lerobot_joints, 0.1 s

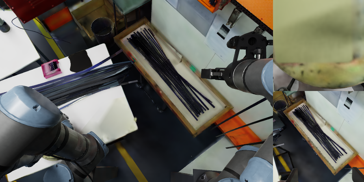R joints -41 -53 -111 -86 70 44, 369 -227 512, 47 3 -88, 3 -100 -2, 88. L joints -37 -97 -158 -25 95 -64, 213 404 26, -17 -9 -98, 89 42 -19, 87. Camera 77 -1 1072, 36 6 -93, 8 -100 -4
{"right_j1.pos": -40.6, "right_j2.pos": -53.1, "right_j3.pos": -110.5, "right_j4.pos": -85.9, "right_j5.pos": 70.1, "right_j6.pos": 44.0, "right_grip.pos": 100, "left_j1.pos": -37.4, "left_j2.pos": -97.0, "left_j3.pos": -157.9, "left_j4.pos": -25.2, "left_j5.pos": 94.6, "left_j6.pos": -63.9, "left_grip.pos": 100}

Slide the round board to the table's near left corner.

{"right_j1.pos": -40.6, "right_j2.pos": -53.1, "right_j3.pos": -110.5, "right_j4.pos": -85.9, "right_j5.pos": 70.1, "right_j6.pos": 44.0, "right_grip.pos": 100, "left_j1.pos": -32.6, "left_j2.pos": -97.6, "left_j3.pos": -158.0, "left_j4.pos": -24.0, "left_j5.pos": 95.6, "left_j6.pos": -59.3, "left_grip.pos": 100}
